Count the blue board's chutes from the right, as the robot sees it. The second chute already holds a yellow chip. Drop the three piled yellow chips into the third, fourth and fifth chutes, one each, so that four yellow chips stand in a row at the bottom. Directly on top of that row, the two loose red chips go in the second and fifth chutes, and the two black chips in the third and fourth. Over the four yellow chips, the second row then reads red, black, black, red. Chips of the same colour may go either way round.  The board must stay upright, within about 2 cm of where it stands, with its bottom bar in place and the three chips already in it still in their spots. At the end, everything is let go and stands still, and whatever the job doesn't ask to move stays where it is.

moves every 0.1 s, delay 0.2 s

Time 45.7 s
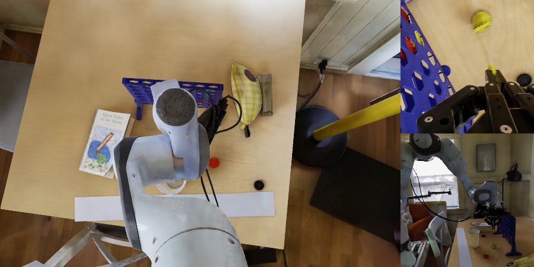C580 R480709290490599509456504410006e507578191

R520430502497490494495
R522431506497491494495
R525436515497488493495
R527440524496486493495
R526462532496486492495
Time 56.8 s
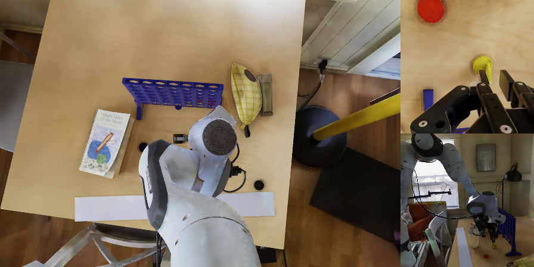C580 R492727283482597514402483496021e509581196

R497505512503502501500
R497505512503501501500
R497505511
R498505509
R500504507
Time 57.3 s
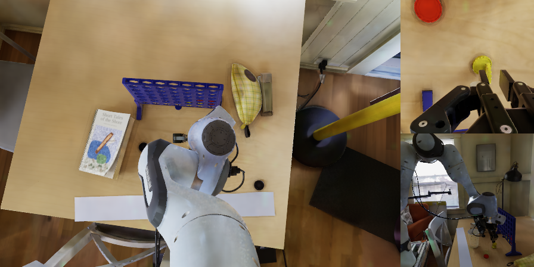C580 R492727285482597515402482497021e509582196

R501502504
R501500502
hold
hold
R499499498
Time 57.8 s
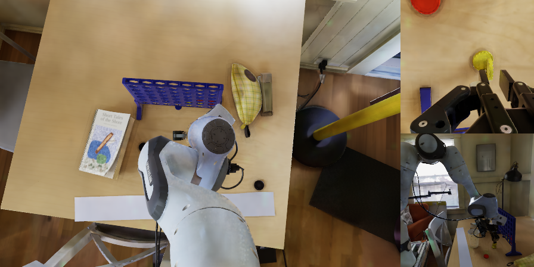C580 R492729287482597517402482497021e509583199

R500499498
R500499498
R501499498
R501499498
R501499498
R501499498
R499503499
R498508500
R497513500
R496518501
R497519502
R497518504
R497513505
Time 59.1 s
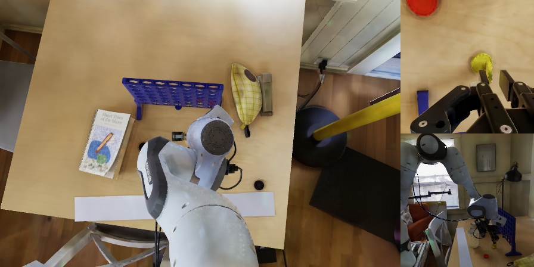C580 R491731286481597517402482497021e508584200

R498509507
R498506507
R498504506
R498504506500501500479
R499504505500500500479
